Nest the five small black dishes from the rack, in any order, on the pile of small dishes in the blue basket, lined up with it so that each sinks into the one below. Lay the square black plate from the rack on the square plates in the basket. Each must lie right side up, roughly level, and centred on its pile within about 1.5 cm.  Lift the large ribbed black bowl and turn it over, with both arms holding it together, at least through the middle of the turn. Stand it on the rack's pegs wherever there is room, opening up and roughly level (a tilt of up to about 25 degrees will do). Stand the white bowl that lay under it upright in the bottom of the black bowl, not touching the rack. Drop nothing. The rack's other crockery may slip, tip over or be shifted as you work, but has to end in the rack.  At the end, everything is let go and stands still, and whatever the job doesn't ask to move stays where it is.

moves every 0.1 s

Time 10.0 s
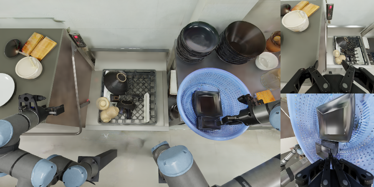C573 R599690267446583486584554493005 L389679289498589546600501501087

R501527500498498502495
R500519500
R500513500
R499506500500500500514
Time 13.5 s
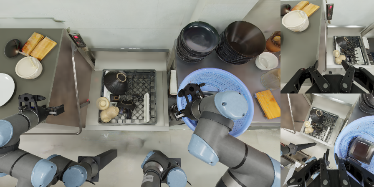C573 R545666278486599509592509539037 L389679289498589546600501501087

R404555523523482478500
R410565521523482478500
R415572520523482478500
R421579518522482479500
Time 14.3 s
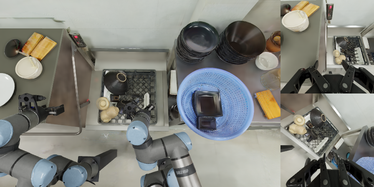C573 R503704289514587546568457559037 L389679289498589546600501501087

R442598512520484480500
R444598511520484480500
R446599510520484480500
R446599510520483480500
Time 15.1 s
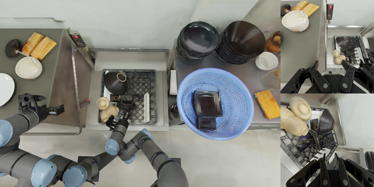C573 R476751296522560577531421553037 L389679289498589546600501501087

R453591508518486481500
R462575506515488485500
R470560505512491488500
R481541502508494492500
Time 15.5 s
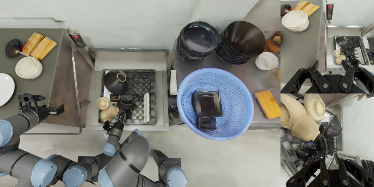C573 R466769298520547586516412545037 L389679289498589546600501501087

R489525501505496495500
R494514501503498498500
R497507501
R499503501
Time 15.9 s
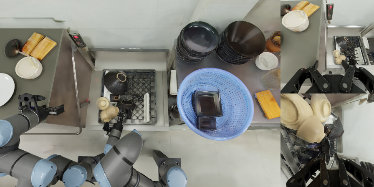C573 R464775298519543588511410542037 L389679289498589546600501501087

hold
hold
hold
hold
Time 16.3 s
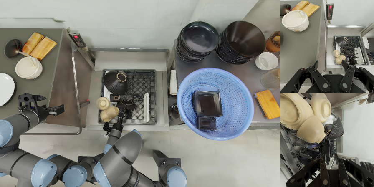C573 R464775298519543588511410541037 L389679289498589546600501501087

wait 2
R501503506
R503506513
R505512523501500499500
R507516532
R507517533
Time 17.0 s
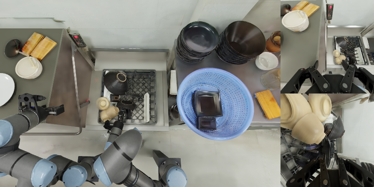C573 R464777303519542589511409541037 L389679289498589546600501501087

R507516532
R505512525
R504508517
R503506511501501500463
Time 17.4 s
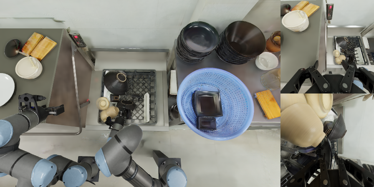C573 R466780309520542589511409540037 L389679289498589546600501501087

R502504508501501500463
R501503505501500500463
R501501503
R500501502500500500476
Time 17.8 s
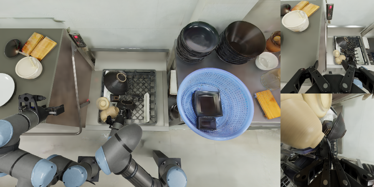C573 R466780311520540589511409539010 L389679289498589546600501501087

R500503500499500500490
R501496499499500500492
R502489498499500500492
R503476497499500500492
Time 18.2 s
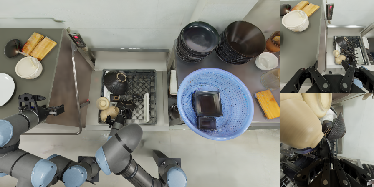C573 R466780311520541589511409540007 L389679289498589546600501501087

R503463496
R501448496
R500439495
R502429493499501501493
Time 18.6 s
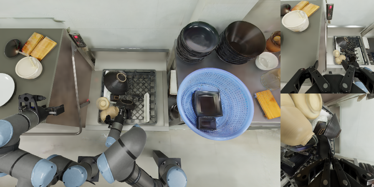C573 R467769310520541589511409540007 L389679289498589546600501501087

R504421491498502503493
R515415487494505509493
R525410483490508514493
R538407479485511520493
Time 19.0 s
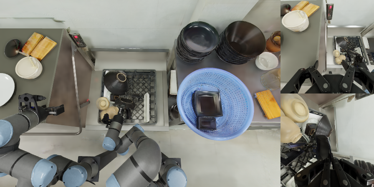C573 R468752308520545587516411542007 L389679289498589546600501501087

R548406476482514525493
R555406473480516528493
R558406471479517530493
R560406469478518531493
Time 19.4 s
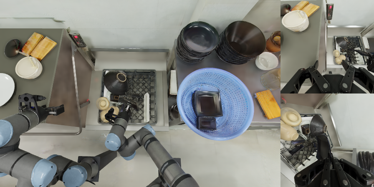C573 R481726303518564575541426553006 L389679289498589546600501501087

R559404469478518531494
R560403469478518531494
R560402469478518531494
R562403470478518531494
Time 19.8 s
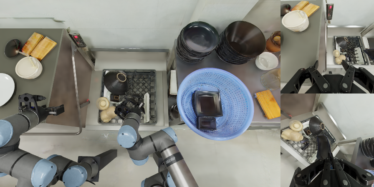C573 R496703297510580559565450557006 L389679289498589546600501501087

R563404471478518531494
R567407473478518531494
R571410475479517531494
R576415479480517530494
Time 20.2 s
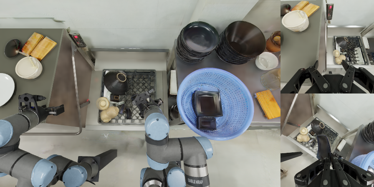C573 R510684293498590544581476554006 L389679289498589546600501501087

R581419483481516529494
R587427489482515528494
R591433493483514527494
R597443499484512525494
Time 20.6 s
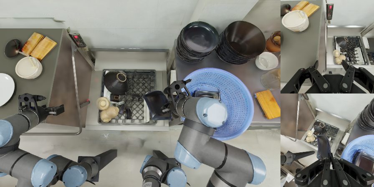C573 R533664289479594527590508543006 L389679289498589546600501501087

R602451503485511523494
R606462508487509521494
R609471511487508519494
R611484513488508519494
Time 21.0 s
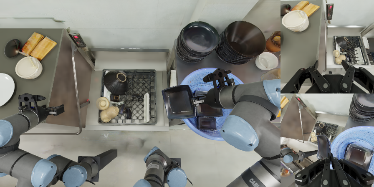C573 R558654291465592518590528533006 L389679289498589546600501501087

R612494513487508519494
R610511513486509521494
R608525512485510522494
R600545509484511523494
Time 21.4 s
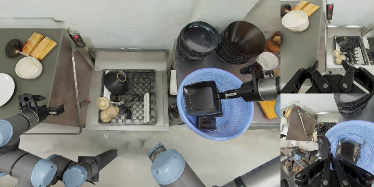C573 R585655295451586511586546522006 L389679289498589546600501501087

R592561507483511524494
R575569504483511523494
R561573502484510522494
R544567501487509518494
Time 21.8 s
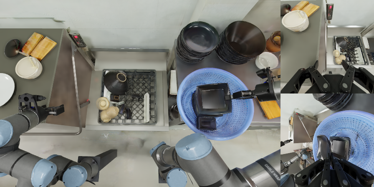C573 R603669297437578505578562509006 L389679289498589546600501501087

R532560499489507515494
R520543499492505510494
R512528499495503506494
R506515499497502503494
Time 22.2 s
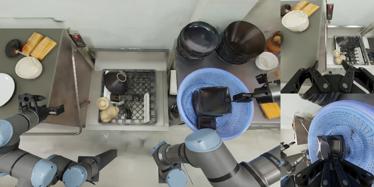C573 R610682297429570502570571499006 L389679289498589546600501501087

R503508500
R501504500
R500502500
hold
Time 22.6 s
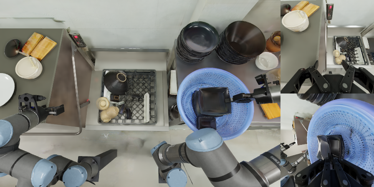C573 R611684296428570502570572498006 L389679289498589546600501501087

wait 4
R501505500502499502494
R502511501503499504494
R504520501505498506494
R505528501506497508494
